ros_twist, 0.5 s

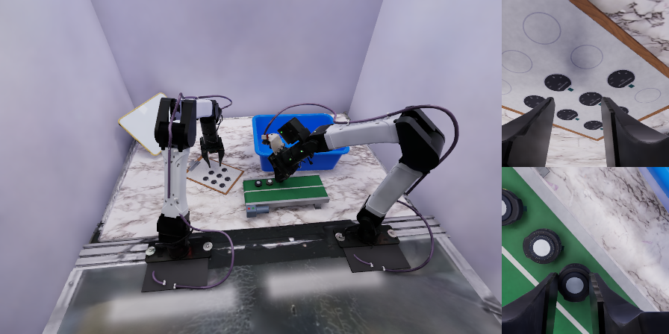R 230 -46 82, 36 47 -81, 78 -63 -2, 27. L 364 202 44, 3 -1 -100, 15 -99 2, 40. Camera -386 112 710, 73 -6 -68, -8 -100 0

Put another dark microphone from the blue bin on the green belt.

right_twist: {linear: {x: -0.004, y: 0.002, z: 0.000}, angular: {x: 0.00, y: 0.00, z: 0.00}}
right_gripper: {position: 0.015}
left_twist: {linear: {x: 0.000, y: 0.001, z: 0.000}, angular: {x: 0.00, y: 0.00, z: 0.01}}
left_gripper: {position: 0.040}
